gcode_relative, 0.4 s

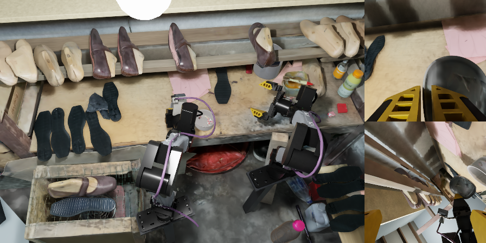R 264 -257 175, 80 57 -20, -50 45 -74, 92. L 355 74 129, 89 1 -45, -9 -98 -20, 7. Camera -264 261 1104, 49 -18 -86, -35 -94 0

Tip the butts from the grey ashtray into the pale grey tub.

T1 G91 G1 X0.0 Y0.0 Z0.0 A0.0 B0.0 C0.0 S93.0
T2 G91 G1 X10.4 Y32.1 Z-30.0 A-13.6 B8.8 C-1.3 S0.0
